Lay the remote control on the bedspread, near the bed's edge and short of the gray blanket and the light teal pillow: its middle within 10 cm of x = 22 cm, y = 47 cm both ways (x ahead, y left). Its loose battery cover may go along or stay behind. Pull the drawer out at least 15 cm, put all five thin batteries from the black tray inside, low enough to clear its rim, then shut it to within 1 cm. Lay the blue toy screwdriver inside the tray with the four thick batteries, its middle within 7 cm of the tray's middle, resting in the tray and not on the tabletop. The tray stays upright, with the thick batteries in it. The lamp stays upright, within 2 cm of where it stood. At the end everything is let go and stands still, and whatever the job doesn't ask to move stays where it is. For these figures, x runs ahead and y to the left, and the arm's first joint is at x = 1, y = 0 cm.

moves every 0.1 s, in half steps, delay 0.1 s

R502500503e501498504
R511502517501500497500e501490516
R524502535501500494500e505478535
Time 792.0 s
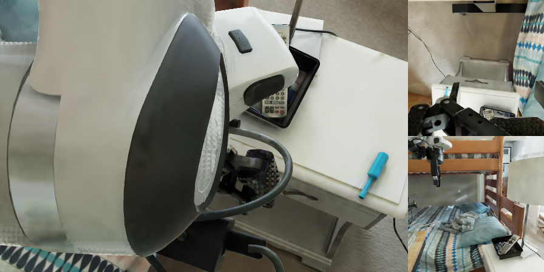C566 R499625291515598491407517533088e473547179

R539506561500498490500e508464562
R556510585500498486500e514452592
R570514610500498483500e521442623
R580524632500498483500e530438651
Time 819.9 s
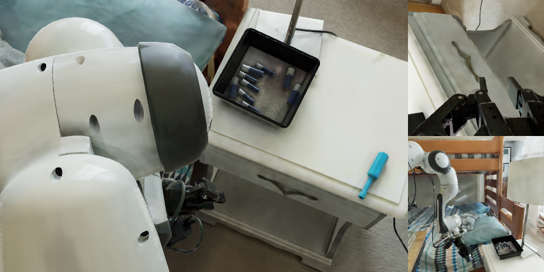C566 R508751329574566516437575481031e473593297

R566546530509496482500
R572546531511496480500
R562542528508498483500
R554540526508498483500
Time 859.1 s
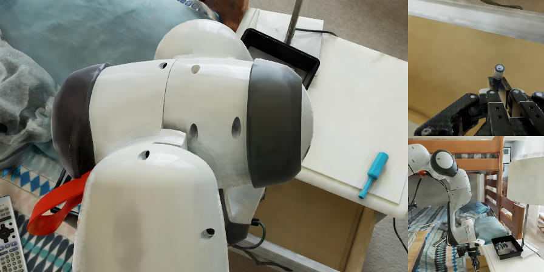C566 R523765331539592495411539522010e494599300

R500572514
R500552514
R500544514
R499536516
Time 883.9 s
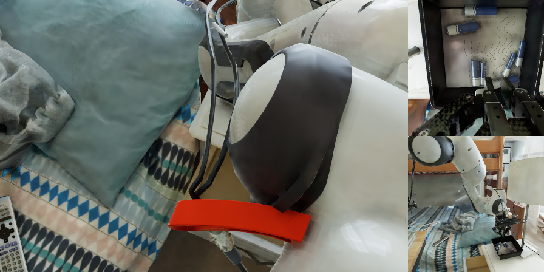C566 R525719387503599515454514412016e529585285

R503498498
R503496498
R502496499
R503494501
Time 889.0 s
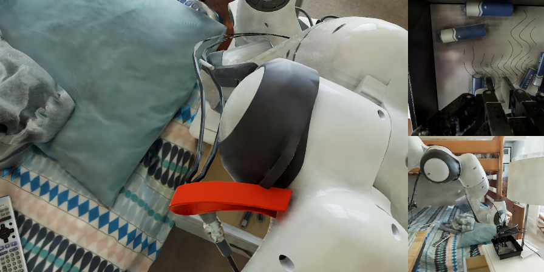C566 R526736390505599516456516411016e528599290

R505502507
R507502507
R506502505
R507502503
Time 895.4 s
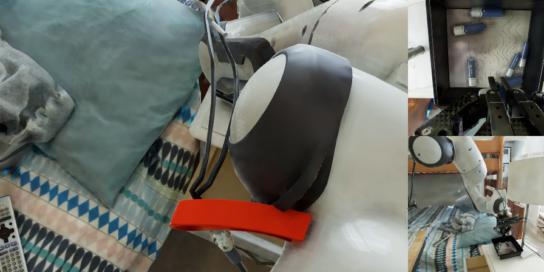C566 R526718388504599515456515411010e529585285

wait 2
R504504471502514496491
R508508441503528493491
R510506437504528492491
R513504426507530488491
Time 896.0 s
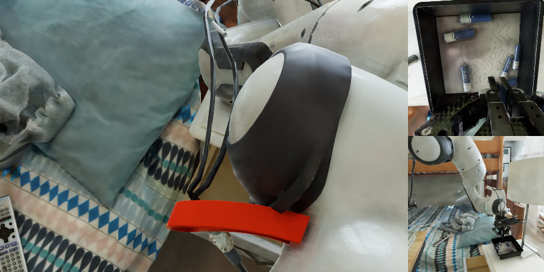C566 R526720384505599513449514415010e528583284

R514500421507534486491
R510498430508530487491
R508496427508532487491
R507496422510534486491
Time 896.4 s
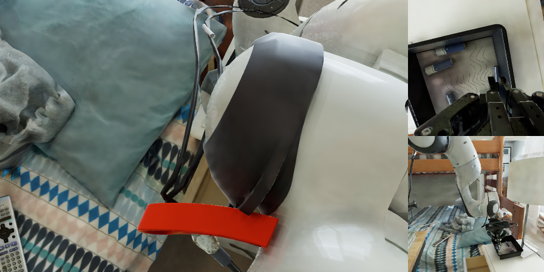C566 R528722372512598512435517426010e524577283

R505496433508530487491
R505496429509532489491
R505496426509534489491
R505496436509528489491
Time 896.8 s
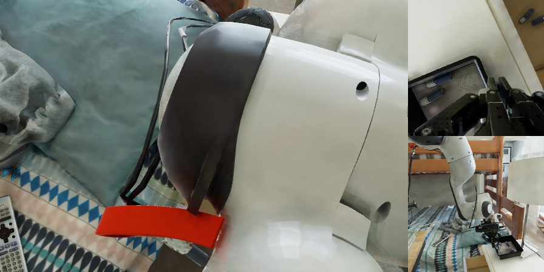C566 R530723360521597511423523440010e518571283

R504498432508530490491
R504498427509532489491
R503498440509528492491
R502504436509532492491
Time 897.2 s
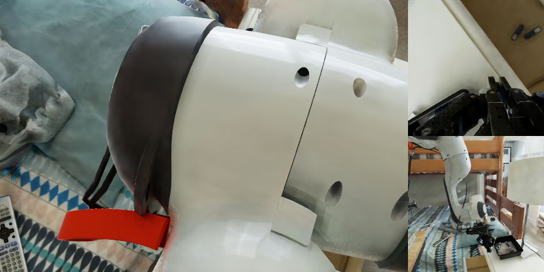C566 R532724349528596508416528454010e512568282

R503510433509538489491
R502508453509526492491
R500522454509528492491
R503534454509532492491
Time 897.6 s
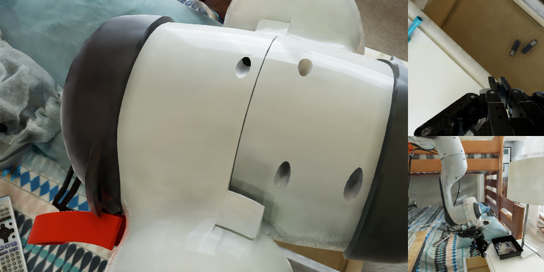C566 R533726337534594504410534472010e506566283

R502532467507524493491
R503556476504518495491
R504576485504516495491
R508596487503516493491
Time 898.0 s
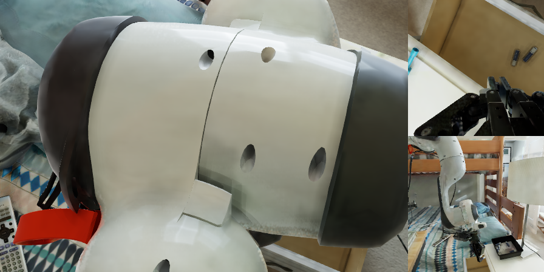C566 R534730328538592500408538490010e502568285

R507588500504510495491
R506596513504508495491
R507604522505510494491
R507614524505510494491
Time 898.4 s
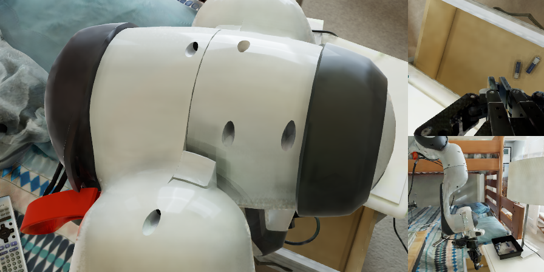C566 R534738324541591496409541499010e500575290

R507600524504506495491
R507604524502502496491e495604542
R505608525
R502616525503498498491
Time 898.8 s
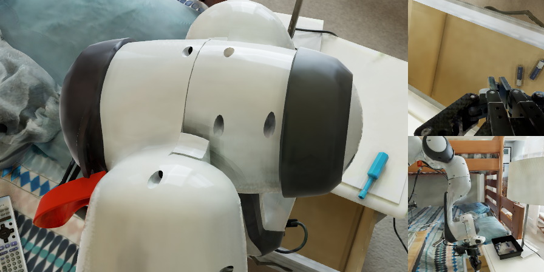C566 R535752324543590494410543507010e499587296

R501602523
R499606523503494501491
R499604523503492501491
R497600524504492502491
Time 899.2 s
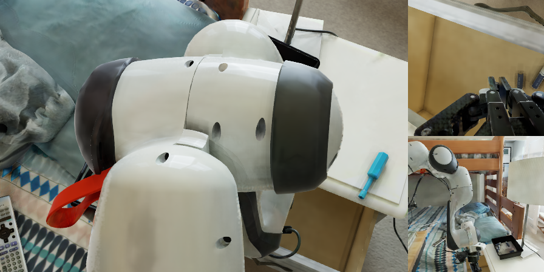C566 R536763324544590493411544509010e499598299

R496594522504492502491
R495574521504492502491
R493566522502490503491
R493558522502490503491
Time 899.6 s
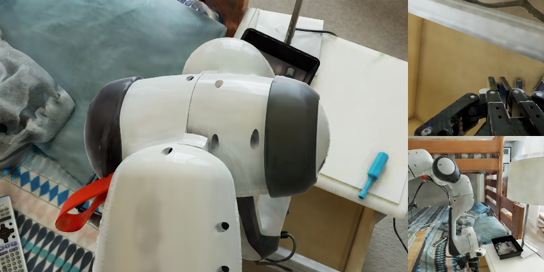C566 R536772324545589493411545510010e499607301

R494554519503490505491
R494552516502492503491
R493550514502492503491
R493548514502492503491
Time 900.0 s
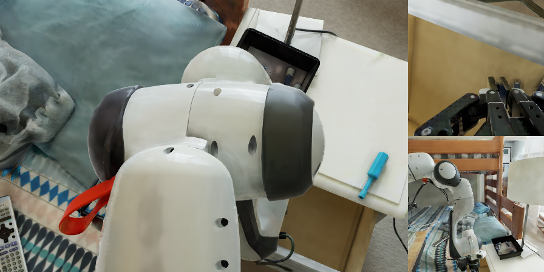C566 R536776325545589493411545509010e499611301

R493548514503492505491
R495546513503492505491
R493540512502492506491
R493534512501492504491
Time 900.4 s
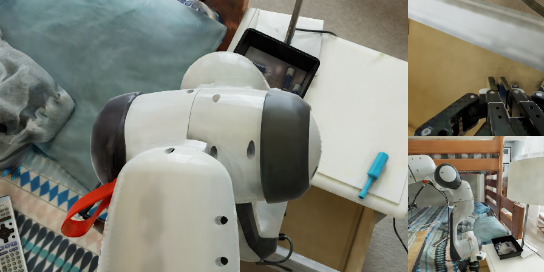C566 R536779325545589493411545510010e499614301

R493528512501492504514
R493526512501492504512
R493526512501492504512
R494526509501492504500
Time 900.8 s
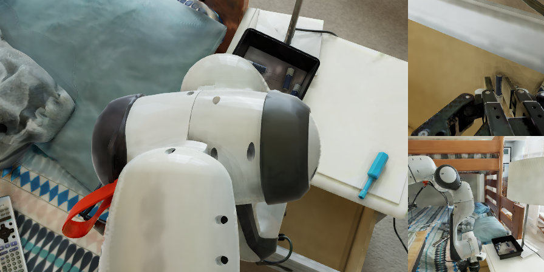C566 R536780325545589494411545510020e499615301

R496524508501492504500
R496518505501494504500
R498510504
R495508503
